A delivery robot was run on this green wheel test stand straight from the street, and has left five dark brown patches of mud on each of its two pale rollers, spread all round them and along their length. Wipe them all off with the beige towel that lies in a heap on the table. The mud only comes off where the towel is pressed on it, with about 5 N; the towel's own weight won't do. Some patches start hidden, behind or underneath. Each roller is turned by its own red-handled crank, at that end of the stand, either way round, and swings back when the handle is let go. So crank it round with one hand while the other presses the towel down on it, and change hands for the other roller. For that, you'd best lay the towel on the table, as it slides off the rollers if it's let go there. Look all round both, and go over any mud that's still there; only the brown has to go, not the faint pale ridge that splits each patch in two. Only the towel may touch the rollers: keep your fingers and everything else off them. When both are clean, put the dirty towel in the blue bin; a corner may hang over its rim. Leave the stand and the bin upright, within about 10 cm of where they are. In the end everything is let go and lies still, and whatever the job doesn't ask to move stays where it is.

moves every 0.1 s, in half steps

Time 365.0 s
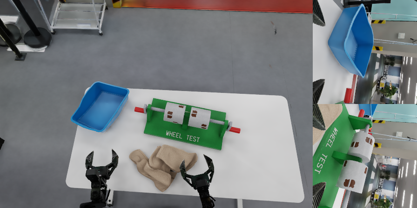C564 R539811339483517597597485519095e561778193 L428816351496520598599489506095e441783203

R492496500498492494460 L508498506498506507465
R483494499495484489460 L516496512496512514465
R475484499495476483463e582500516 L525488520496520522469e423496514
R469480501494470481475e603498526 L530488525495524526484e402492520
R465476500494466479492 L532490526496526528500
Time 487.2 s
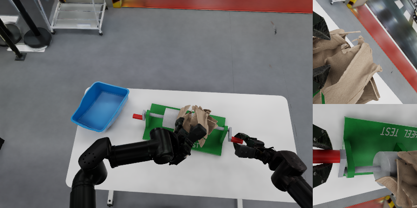C564 R592810355468576556519447583026e632725242 L534790370523559577572543446051e441735302

R510448526 L490524495495500504490
R511454532 L490522495
R512458536 L490522495
R513462546 L492522494
R516464554506502498490 L492520494
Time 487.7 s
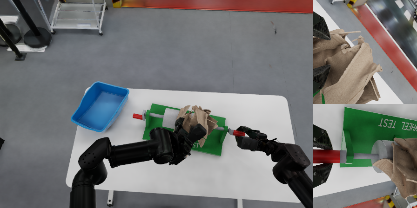C564 R594804361467577555519448584026e631727244 L534790370523559577572543446051e441735302

R516474556506502498490 L494520493
R517480558506502500490 L493522492
R516492554 L495524491
R515500552 L497522490
R514512548e475544530 L497522490
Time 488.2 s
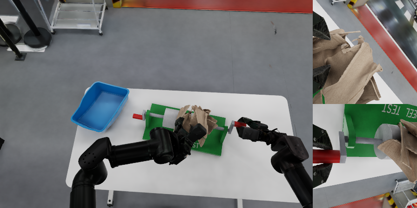C564 R596803372468576556519447583026e627736251 L534790371523559577572543446051e441735302

R515520544e473544531 L499522490
R513528538 L499522490
R511534532 L501522489
R509540523 L501522489
R507544517 L501520489
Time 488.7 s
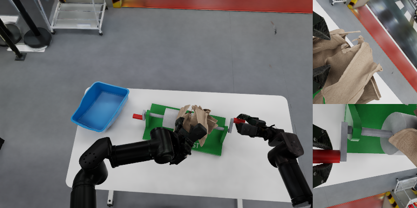C564 R598811380467575557519446582026e621744257 L534790371522559577573543446051e442735302

R505550509 L502520487
R502552501 L502522487
R502550491 L502520487
R499552484 L504520486
R497552474 L504522486
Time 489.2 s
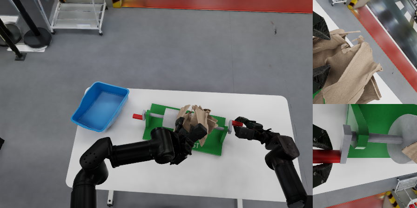C564 R598821380468574559519444581026e619748258 L534790371522559578573543447051e442735302

R494552466 L504522486
R492548457 L506522486494502502490
R489542449494500500490 L506522486494502502490
R488532443494498500490 L508522483494502502490
R487528439494498500490 L509526481494504502490
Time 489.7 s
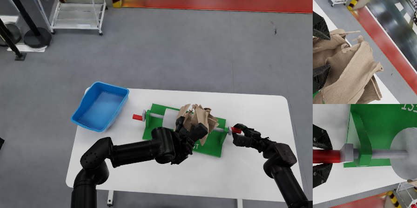C564 R597827372469574560521444580026e621748252 L535789372522558579573544448051e443735302

R484518438494498500490 L511528480492504502490
R483508440494496500490 L510532476490504503490e509498502
R484492453 L509538474491504505490
R489480470 L507538475491504505490
R493472481 L506536477493504504490
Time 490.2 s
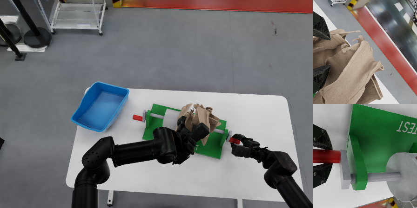C564 R594829359468577556520448583026e626742245 L536789372522558579573543448051e444734302

R497474497 L504532478493504504490
R499472504 L506532477492504502490
R500470506506500500490 L506530477492504502490
R502466506506500500490 L508530477492504502490
R502466508506500498490 L508530477492504502490
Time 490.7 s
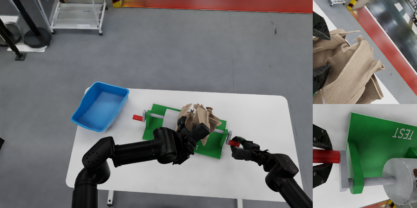C564 R593828356468577555520449584026e628739243 L536789372522558579573544448051e444734302

R503464512508500498490 L508530477492504502490
R503462512508500500490 L508530477492504502490
R505466517508500500490 L508530477492504502490
R506470521508502500490 L508530477492504502490
R507472523508502500490 L508530477492504502490
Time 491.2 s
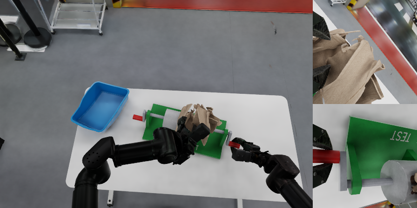C564 R592826353468577554519449584026e629736242 L537789371522558579573543448051e445734302

R507472525508502500490 L506530477492504502490
R507472525508502498490 L506530477492504502490
R507472525508502498490 L506530477492504502490
R507472523508500500490 L506528477492504502490
R507472523508500500490 L506528477492504502490
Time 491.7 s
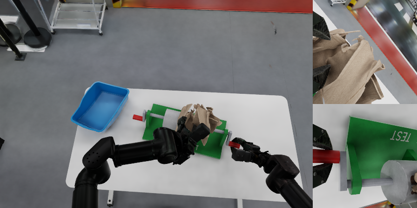C564 R592826353468577554519449584026e629736242 L537789371522558579573543448051e445734302

R507474523508500500490 L506528477492504502490
R507474523508502500490 L506528477492504502490
R507474523506502498490 L506528477492504502490
R507474523506502498490 L506528477492504502490
R507474523508500500490 L506528477492504502490
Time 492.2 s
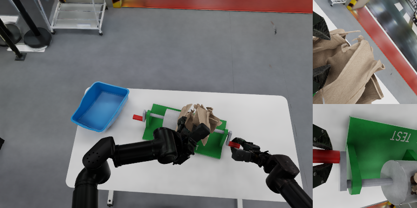C564 R592826353468578554519449584026e629736242 L537789371522558579573543448051e445734302

R507474525508500500490 L506528477492504502490
R507474525508502500490 L506528477492504502490
R507474525508502500490 L506528477492504502490
R507474525508502500490 L506528477492504502490
R506488515508504500490 L501514481492504502490
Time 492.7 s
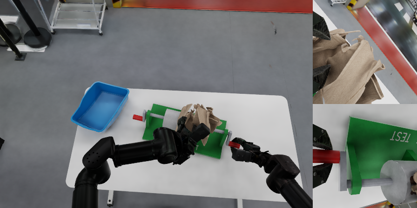C564 R592826353467577555519449584026e629737242 L537789371522558578573543447051e444734302

R504502507508506500490 L495498483492504500490
R507508517506506498490 L499486473493504498490
R510512526 L506474469498502494490
R511512532500504500490 L532476466500502492490
R511508532500506500490 L548486465500502492490
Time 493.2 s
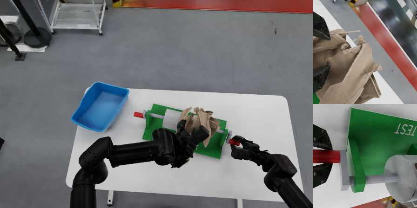C564 R593828358470576558522447582026e627741243 L537787365523560576573540445050e443734302

R509504523 L544492473
R506502515 L539500483
R506500513 L535504490501500496490
R506500513 L536508488
R505500509 L526506490499502496490
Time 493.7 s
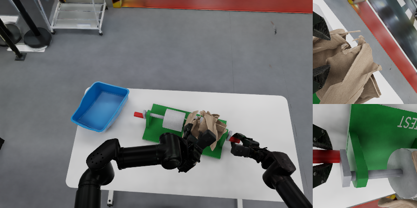C564 R594829361471576558523446581026e626743245 L544789362525560576574539445050e448736302

R504500505 L520506496
R503500503 L516506499
R503500503 L516508497
L515504496
L514508498
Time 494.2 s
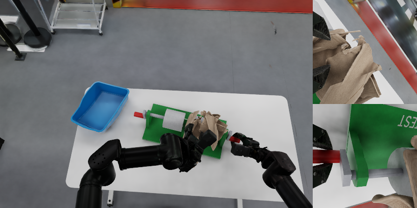C564 R594829362471576558523446581026e625744245 L545791363525560576574539445050e449737301

L515512500
L514510498
L510512493
L508512491
L507512490
L507512490
L507512490
L507512490
L507512490
L507512490
R498498494 L511512488
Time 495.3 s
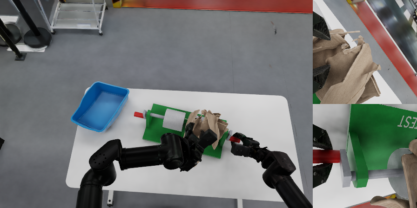C564 R595829362471576558523446581026e626743245 L546790364525559577575539446050e450737301

R499498488 L513512488
R495494476 L519512486498502501490
R493488469 L522512481
R492480467 L522516477498502501490
R493476469 L519520478
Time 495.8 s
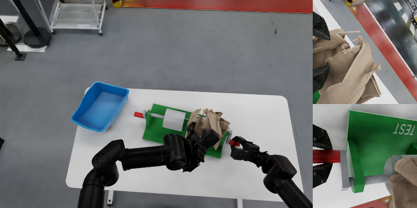C564 R593827355471576558524447581026e628738242 L548789364524556579576540448050e452737301

R495468474 L513522480
R496464478 L508522483497502503490
R497460484 L508520483
R499456490 L506520484
R501470498 L504520486
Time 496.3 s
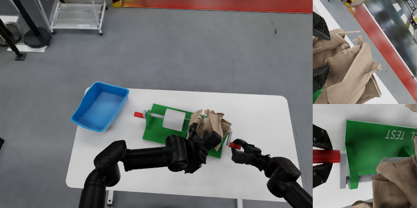C564 R591820350470576557524448582026e632728240 L549789364524556579575541449050e454737301

R503472503 L502520487497502503490
R503470503 L502520487
R504468505 L504518486
R504476505 L504520486
R504480507 L504520486
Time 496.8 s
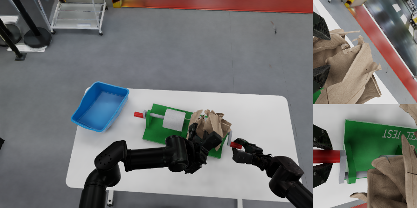C564 R591815349470576557523448582026e633723239 L549790364524555580575541449050e454737301

R505480509 L504518486
R505478509 L504518486
R505474511 L504518486
R505474511 L505518488
R505480509 L504518486
